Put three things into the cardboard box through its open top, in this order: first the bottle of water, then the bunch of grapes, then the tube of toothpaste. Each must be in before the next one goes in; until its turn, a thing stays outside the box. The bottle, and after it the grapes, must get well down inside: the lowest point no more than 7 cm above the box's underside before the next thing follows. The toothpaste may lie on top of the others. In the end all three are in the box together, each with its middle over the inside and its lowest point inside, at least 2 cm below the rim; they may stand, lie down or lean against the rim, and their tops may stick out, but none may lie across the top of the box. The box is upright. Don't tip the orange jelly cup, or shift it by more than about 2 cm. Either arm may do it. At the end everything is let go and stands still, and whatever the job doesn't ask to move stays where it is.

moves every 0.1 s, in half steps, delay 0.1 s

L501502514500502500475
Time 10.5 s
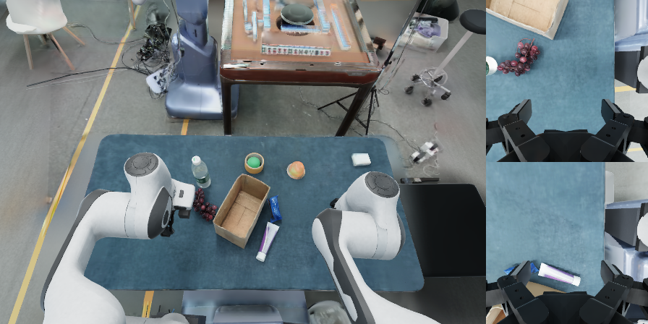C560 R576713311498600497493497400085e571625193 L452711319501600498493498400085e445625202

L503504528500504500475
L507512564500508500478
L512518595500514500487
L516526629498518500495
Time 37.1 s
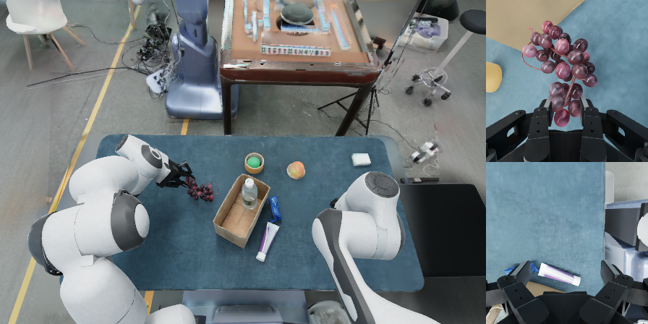C560 R576713311498600497493497400085e571625193 L452754376548588498429537440030e435632279

L532306457487468563490
L547318440491464564490
L553332428493462564490
L570356413495460564490
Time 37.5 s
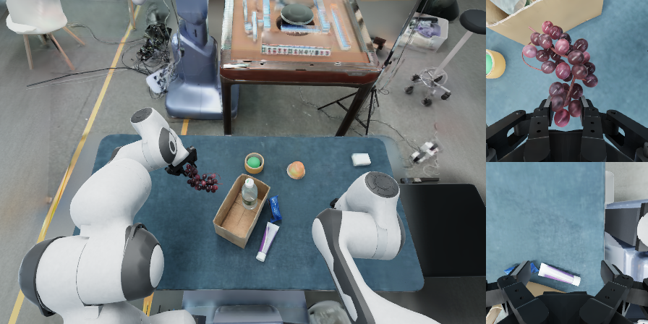C560 R576713311498600497493497400085e571625193 L459726371515599499431510428030e447622260

L584374404499460564490
L603402394503462562490
L613420389505462562490
L619444385509462562490
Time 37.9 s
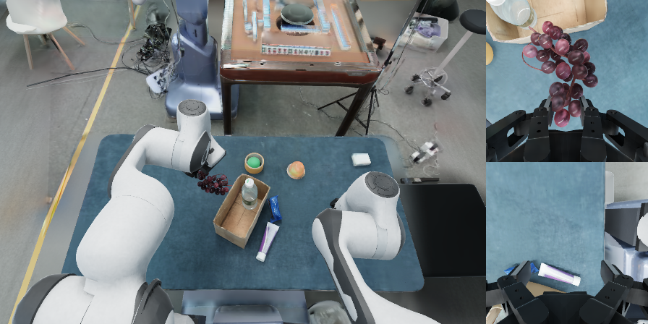C560 R576713311498600497493497400085e571625193 L476711356482598500446489417030e455618245

L623460387513462563490
L613476399515466557490
L604486413514470551490
L577488443510476537490
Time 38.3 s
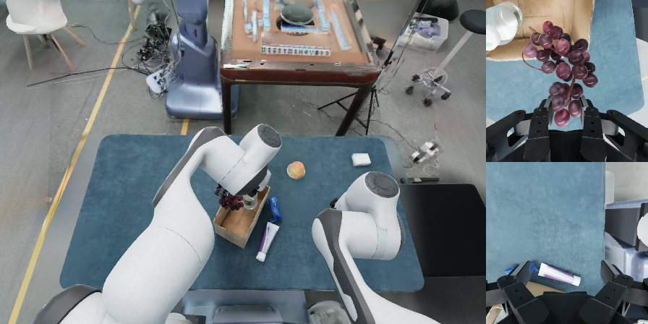C560 R576713311498600497493497400085e571625193 L491707339455589502462483409030e459618239

L557492471507482524490
L534496496501488512490
L520498509498490504490
L511498513496494500490
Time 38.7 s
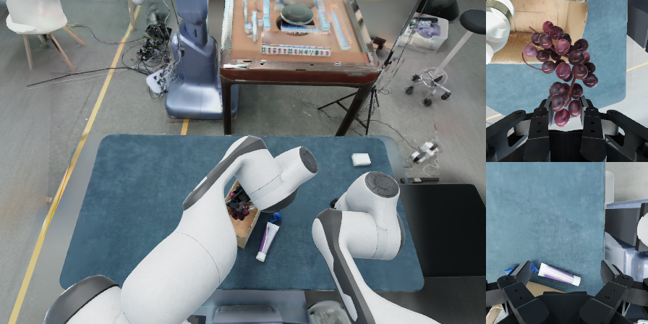C560 R576713311498600497493497400085e571625193 L497707334445583504469484406030e461618241

L511498513494494500490
L510496510496496498490
L512494511
L510496508
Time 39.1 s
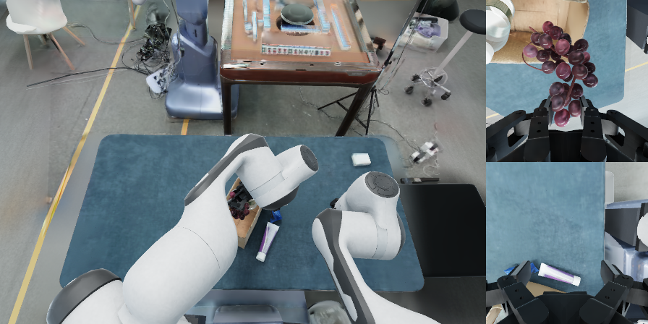C560 R576713311498600497493497400085e571625193 L498706335445584502470483406030e461619243

L508498506
L504500502
hold
L502500496
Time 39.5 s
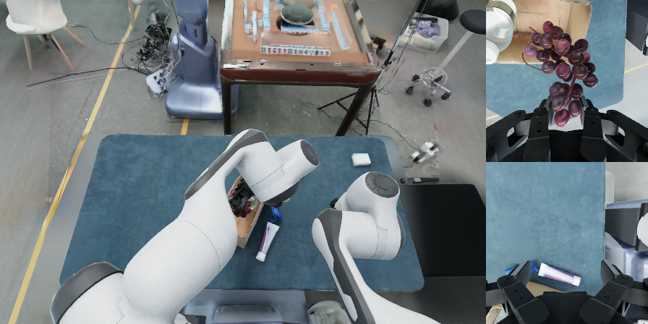C560 R576713311498600497493497400085e571625193 L498706336446584501471482406030e461619245

L502500496
L500498496
hold
hold
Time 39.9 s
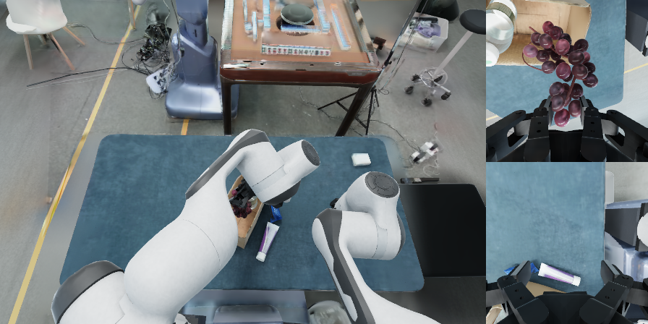C560 R576713311498600497493497400085e571625193 L499707336446584501471482406030e461619245

L496498498
L496498498
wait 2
L498518498
L498538498502500498490
L498576498
L500612500
L500638502
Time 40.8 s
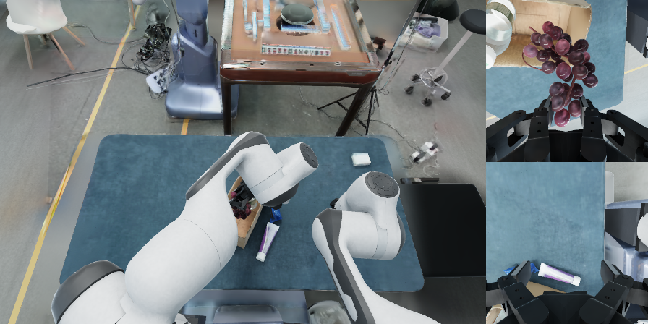C560 R576713311498600497493497400085e571625193 L498712335446584501471483406030e461619247

L502652502
L506654502
L508654502
L512636505
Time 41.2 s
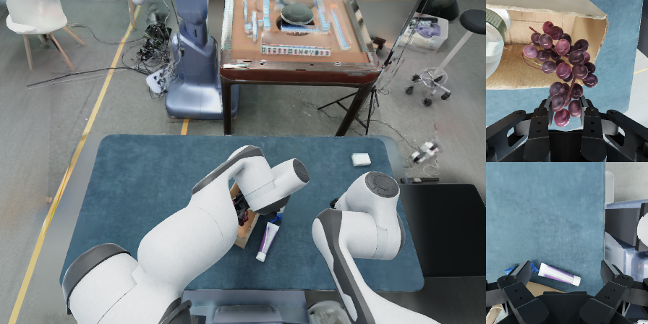C560 R576713311498600497493497400085e571625193 L497735335445583501472482406030e461621257

L512622505
L512596505
L512576505
L510558504
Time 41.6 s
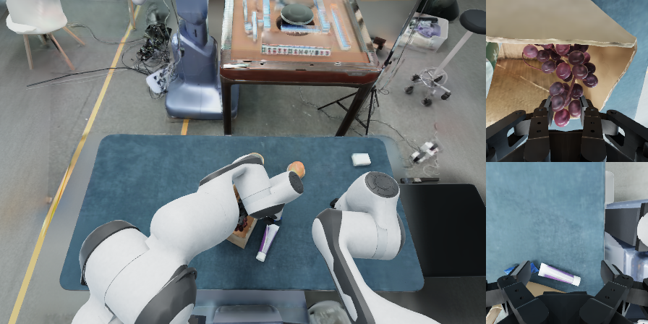C560 R576713311498600497493497400085e571625193 L497748335445583500472482406030e461624266

L510548504
L510536504
L510526502
L510520502
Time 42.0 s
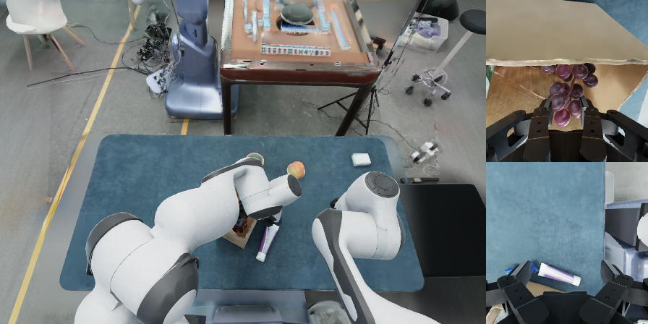C560 R576713311498600497493497400085e571625193 L497751335445583500472482406030e462626269

L510516502
L510514502
L508514502
L506514502500502496519
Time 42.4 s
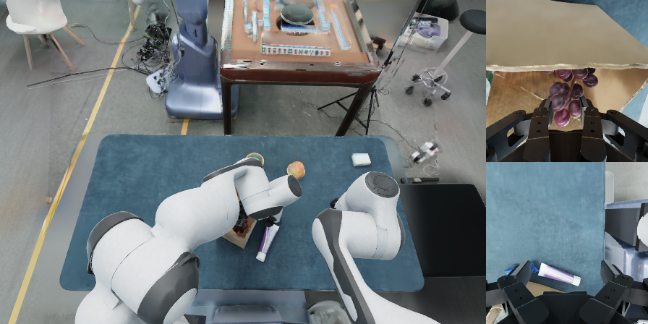C560 R576713311498600497493497400085e571625193 L498752336446584501471483406030e462626269

L502512500500500498519
L500508500500500498519
L500502500500500500513
hold
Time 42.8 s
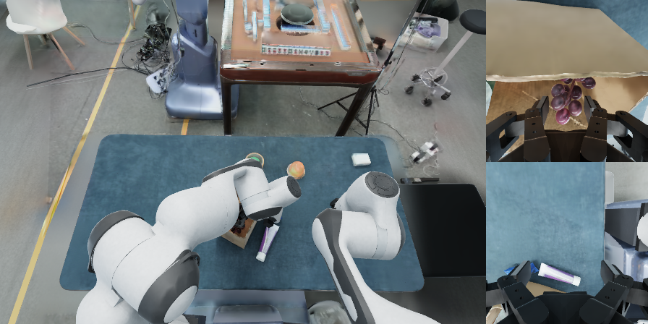C560 R576713311498600497493497400085e571625193 L498753336447584501471483406049e462626270

hold
hold
hold
R492512506498492502484 L496482500
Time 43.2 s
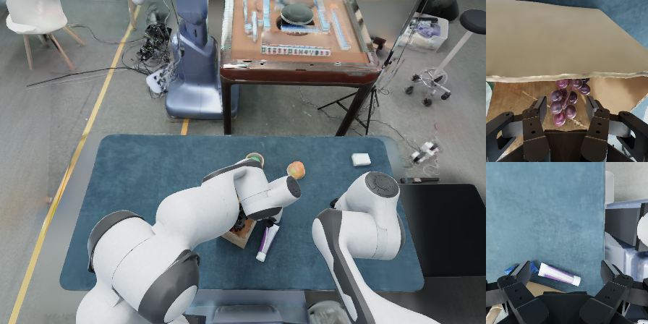C560 R576713311498600497493497400083e571625194 L498753336446584501471483406049e462626270

R485526511494484504484 L492466500
R467556525488466509488 L478430497
R450582540481450517500 L464396494
R431612557477434525500 L435370481498496490500
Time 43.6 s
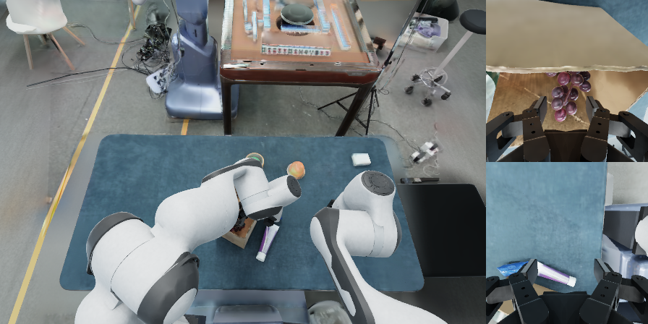C560 R573718311496600492506493400069e573623201 L498749337447585502471484406049e461624264

R423630571473422531500 L407356468501492480500
R418640580472418537500 L376366450504486466500
R418644586472416539500 L359382440508482456500
R420646591476416543500 L349400429510480450500
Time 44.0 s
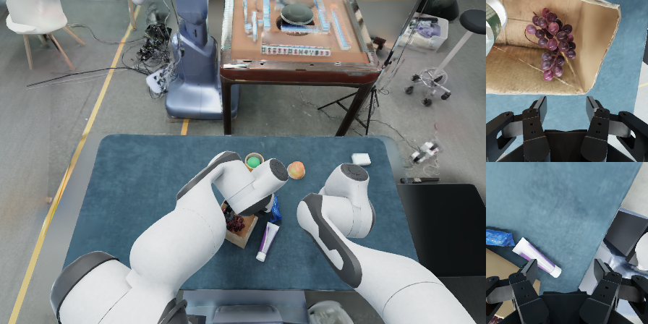C560 R559738318484595474551485416069e574619229 L483729333462592497479488403049e458619239

R422648595478416545500 L349412425510480446500
R424646595482420549500 L361422426510482446500
R426644593484424551500 L375428428510482448500
R434624579486436545500 L403442438508486456500
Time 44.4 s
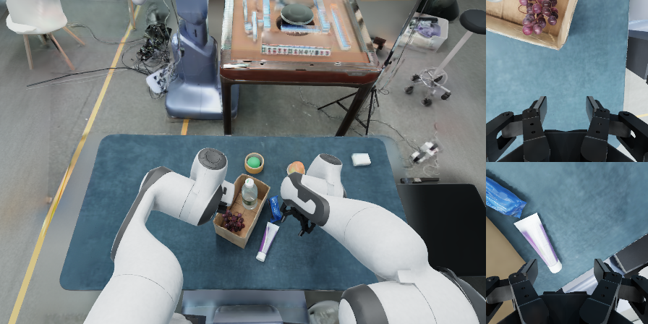C560 R548758327477588458582495443069e569625260 L460717325486599497490496401049e454621214

R441602567488446542500 L426452445504490462500e482534403
R458568552493464530500 L460468456501496474500e487524435
R470538539495476522500 L483480467499500482500
R485512527497488516500 L503492476499502488500
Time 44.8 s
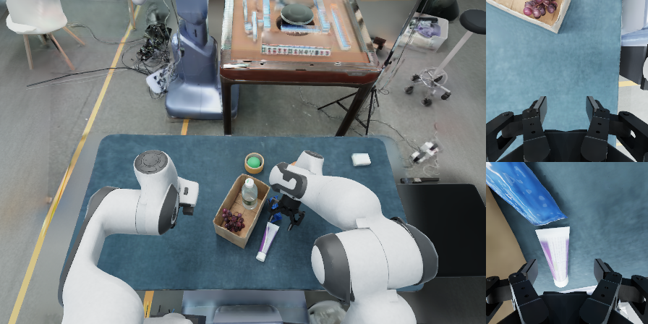C560 R543770332475583450592504460069e565633276 L451712321497600499496499400049e452624204

R491498520497494512500 L513496481496504490500
R493492516498498508500 L515498483496506492500
R493494512498498506500 L513496483496506492500
R494496510498498506500 L513496485498506494500
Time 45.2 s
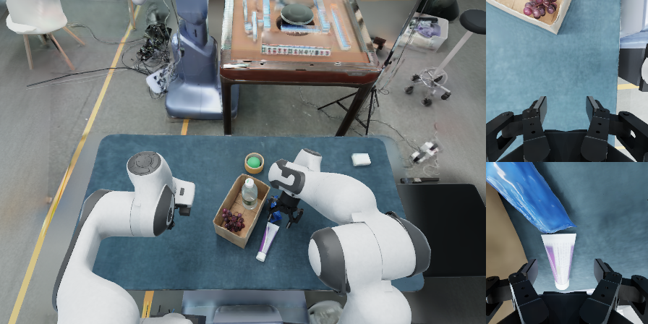C560 R542770334474582449592505461069e565635279 L451712321498600499496499400049e451624202

R494498508500498506500 L513496485498506494500
R496500508 L511496486498506494500
R498502506 L506496490
L502496494
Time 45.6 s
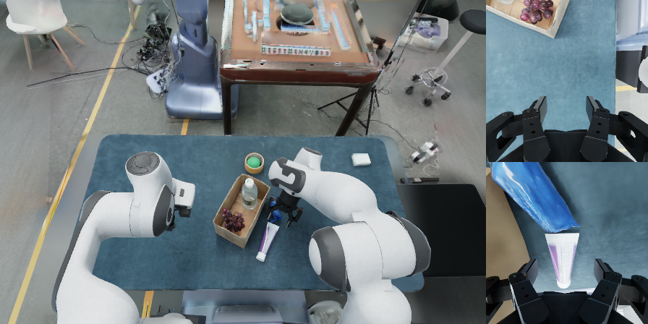C560 R542769334473582449592507462069e565635279 L452712319501600498493498400049e451625202

hold
hold
hold
hold
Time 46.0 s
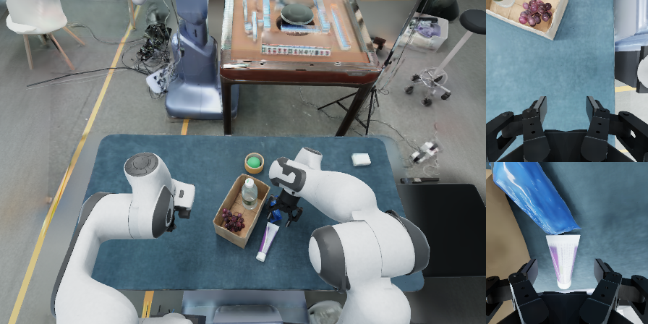C560 R541770335472581449592508462069e565636280 L452711319501600498493498400049e451625201

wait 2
R496510492
R491522484
R483538473
R480552465
R482560463
R484562463
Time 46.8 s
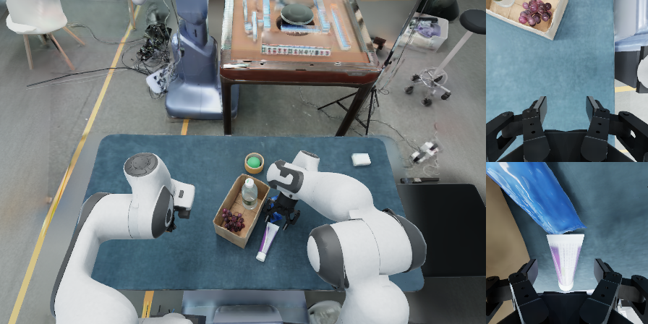C560 R539775331471580447592508462069e565637281 L452711319501600498493498400049e451625201

R489552469
R491542476
R495528486
R498518492504498496500
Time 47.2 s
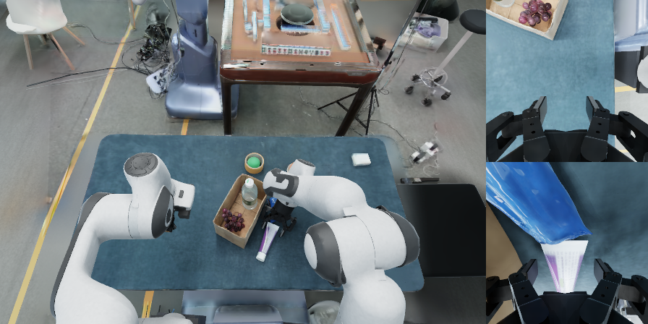C560 R537781327471580447592508462069e564639283 L452711319501600498493498400049e451625201

R500510496506498496500
R502508498506498496500
R502508498506498496500
R502508498506500496500
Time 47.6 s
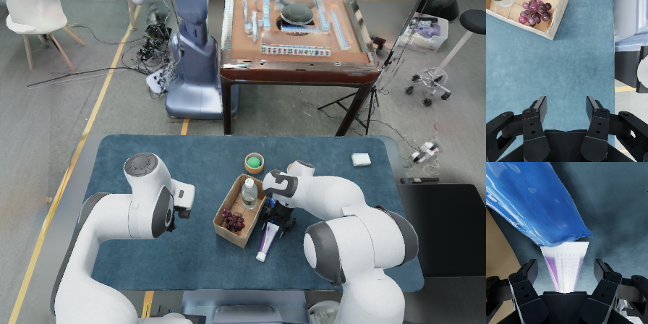C560 R537781327471580448592508462069e564639283 L452711319501600498493498400049e451625201

R500508496504500496460
R502504494502500498460
R502500496502500498460
R502498496500500500460
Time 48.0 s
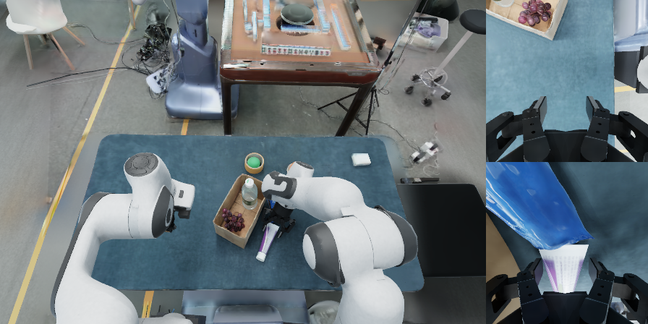C560 R537782327472581449592508462048e563639283 L452712319502600498493498400049e451625201

R498500496500500500460
R496500496500500500460
R496500496500500500460
R496500496500500500460
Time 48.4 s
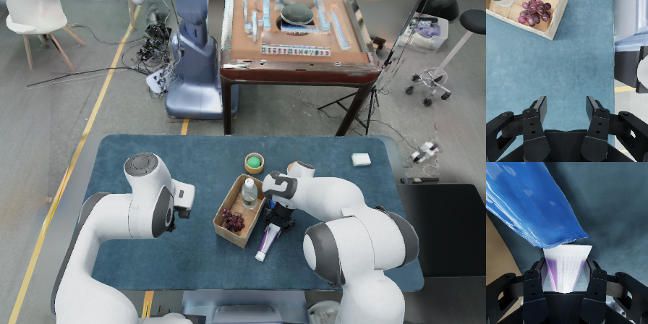C560 R537782327472581449592508462045e563638283 L452711319502600498493498400049e451625201

R496500496
R496500496
R496500496
R496500496
R498500496
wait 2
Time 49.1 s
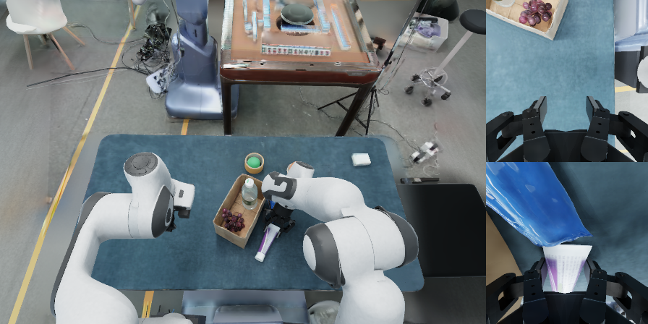C560 R537782327473581449592508463045e563638282 L452711319502600498493498400049e451625201

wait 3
R500480500
R500462500
R498422502506492506490
R498386504510484510490
R494358504525462523490
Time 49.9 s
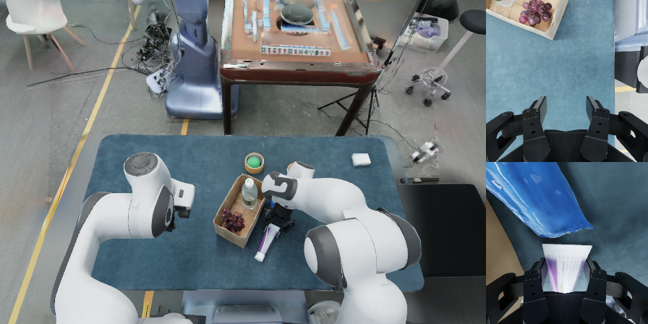C560 R536777327472582450593510465045e564635278 L452711319502600498493498400049e451625201

R494344502537442534490
R496342498544426540490
R498344494548420540490
R498348494550416538490
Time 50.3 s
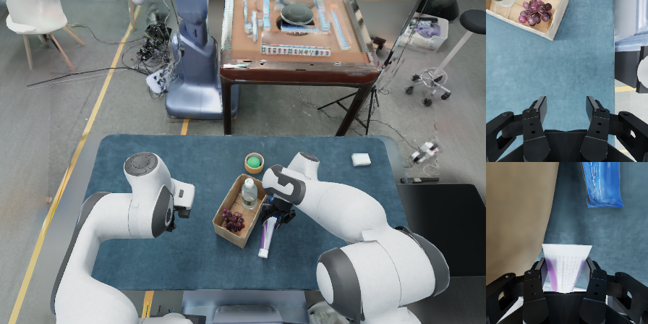C560 R532757329470586460595533499045e566626264 L452711319502600498493498400049e451625201

R496354494552414536490
R490358496553412532490
R486360497553412530490
R476362499553412526490
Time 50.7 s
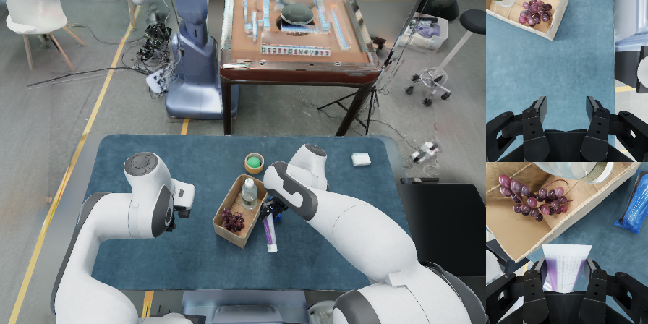C560 R529735330468591474573541554045e569619245 L452711319502600498493498400049e451625201

R468366501553412524490
R454374504553410520490
R440382507553410518490
R421400514553410514490
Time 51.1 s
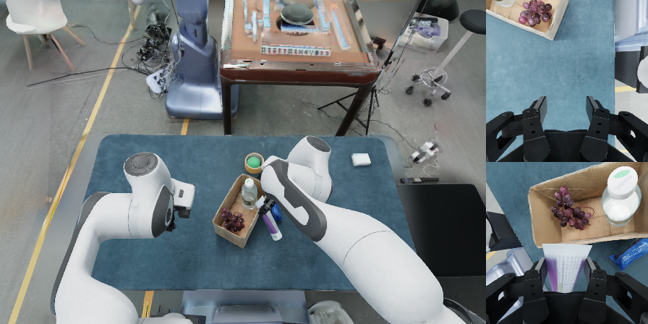C560 R522719331467593486536526590045e570617234 L452711319502600498493498400049e451625201

R407414526555410512490
R400442534554414508490
R400466538552418506490
R418484536540434504490
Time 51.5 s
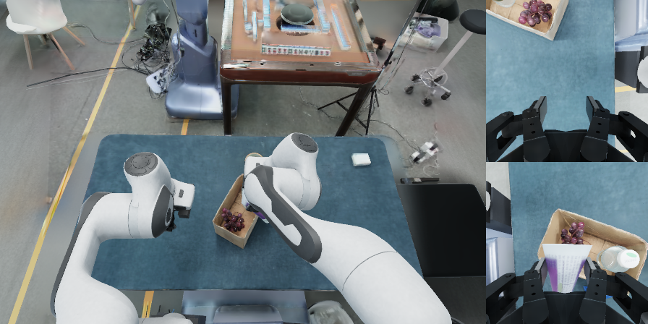C560 R507711334466594498494500600045e569617230 L452711319502600498493498400049e451625201

R438496533530448501490
R465498530518468499490
R485496529510482498490
R495490526504490498490
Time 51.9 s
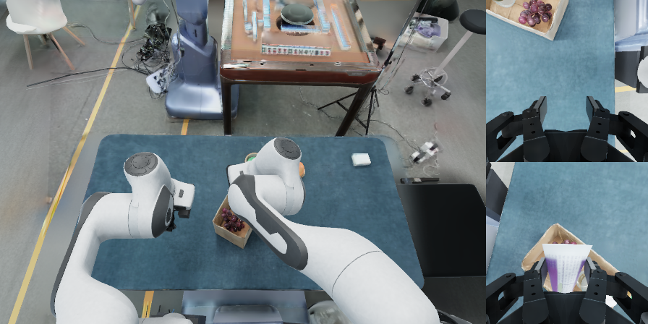C560 R501712335466594502478490597045e568617231 L452711319502600498493498400049e451625201

R499488524502494498490
R499486524
R499486522
R501488520
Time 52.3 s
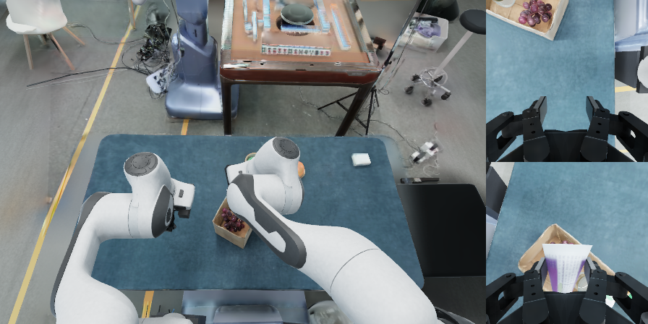C560 R501711336465594502476489597045e568617232 L452711319502600498493498400049e451625201

R503494512
R504498504
R504500498
R502500494
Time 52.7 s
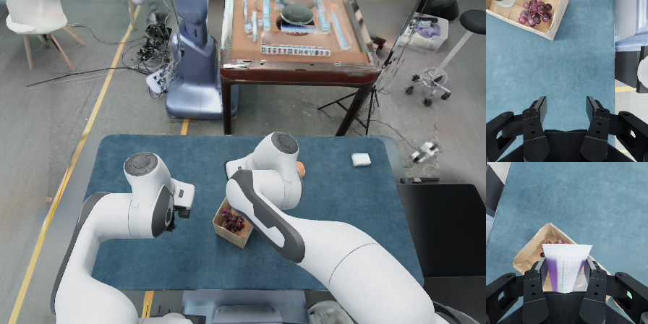C560 R501711338466594502475489596045e568617234 L452711319502600498493498400049e451625201

R502500494
R502498496
R502498496
hold
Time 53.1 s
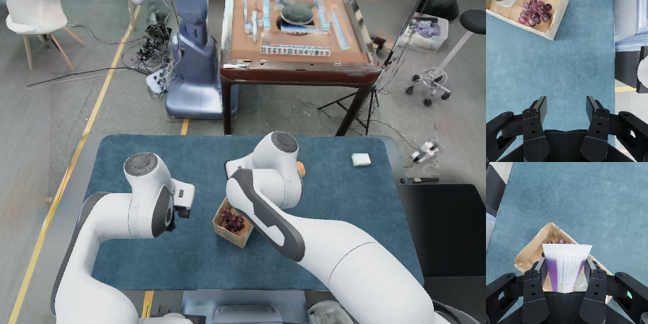C560 R501711338466594501475490596045e568618234 L452711319502600498493498400049e451625201

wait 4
R498516496504500504490
R494534496506500508490
R494570496504500508490
R492602496504502508490
R492626498504502506490
R488638499
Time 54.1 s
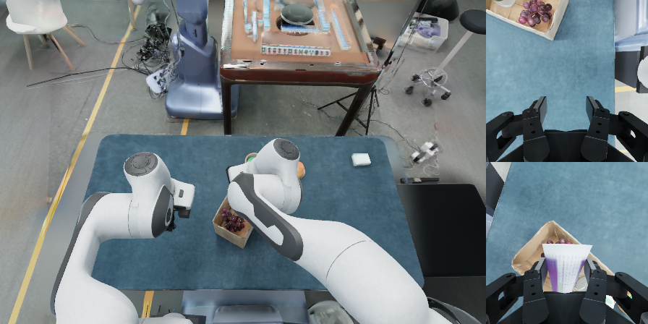C560 R501721337464593502475488596045e567618237 L452711319502600498493498400049e451625201

R488642501
R488640503
R488622505
R488606505
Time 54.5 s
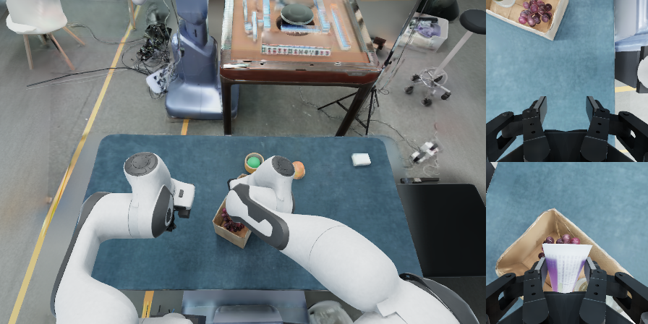C560 R501742337463593501474489596045e563620246 L452711319502600498493498400049e451625201

R488582505
R488564505
R490550506
R490542506
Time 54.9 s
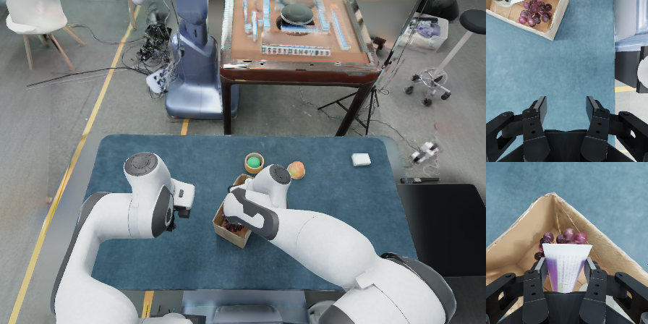C560 R501751337463593501474489596045e560622252 L452711319502600498493498400049e451625201

R490530504
R490522504
R490516504
R492512504
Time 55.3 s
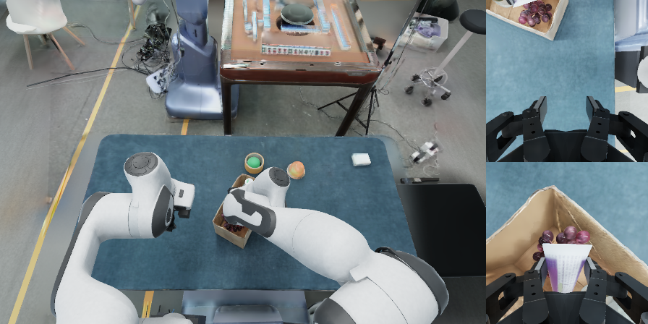C560 R501753337463593501474489596045e559622254 L452711319501600498493498400049e451625201

R492510504
R494512502
R496510500502502500516
R500508498500500498516
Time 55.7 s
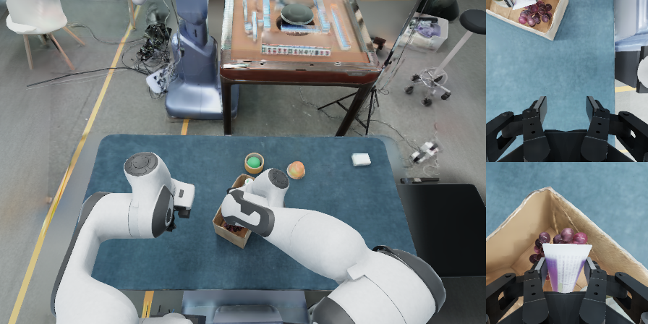C560 R500754338462593503476487596045e559623255 L452711319501600498493498400049e451625201

R502502498500500498516
R502498500500500500510
hold
hold
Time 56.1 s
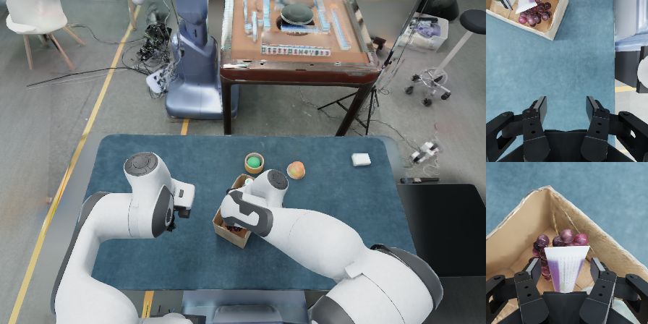C560 R500754338463593503476487596061e559623255 L452711319501600498493498400049e451625201

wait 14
R504486496
R508470496
R514434499
R522404499
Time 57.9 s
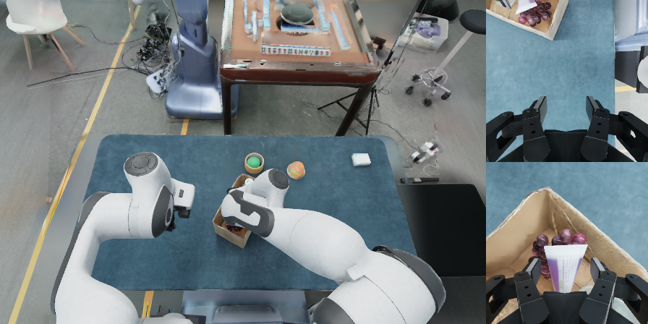C560 R500751338462593504475486596061e560622252 L452711319501600498493498400049e451625201

R532374509
R537354520
R542350536498504498524
R544354552498504498524
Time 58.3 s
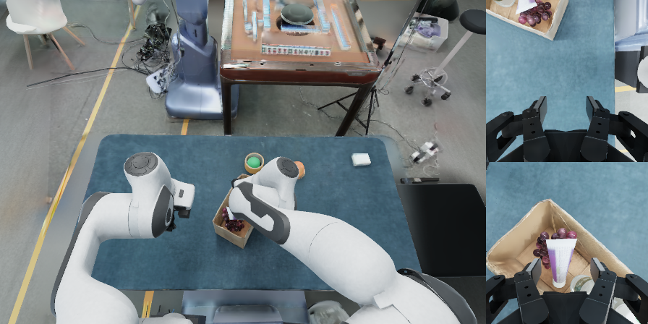C560 R506729341462592504474485595068e565619242 L452711319501600498493498400049e451625201

R543378562496504498521
R541402566496504498513
R533440562494502498500
R526468553494502496500
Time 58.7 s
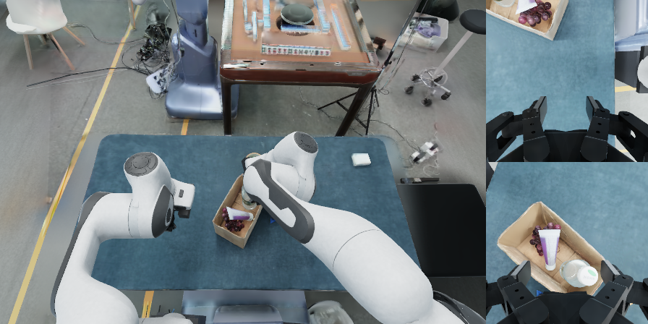C560 R513714348461592505475484596085e568618238 L452711319501600498493498400049e451625201

R512492537494502496500
R501506526494502496500
R493510518494500496500
R493510516
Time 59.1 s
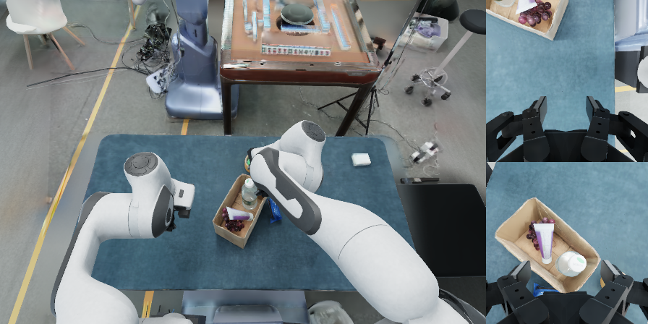C560 R515712351462592504475485596085e568618240 L452711319501600498493498400049e451625201

R493506514
R493504514
R493504512
R494504510
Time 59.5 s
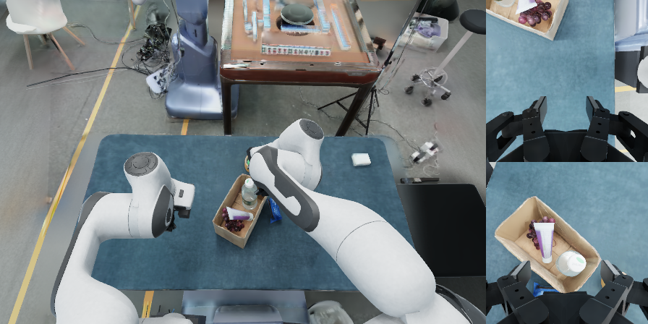C560 R515712352463593503475487596085e568618241 L452711319501600498493498400049e451625201

R496502506
R496500502
hold
R498498496
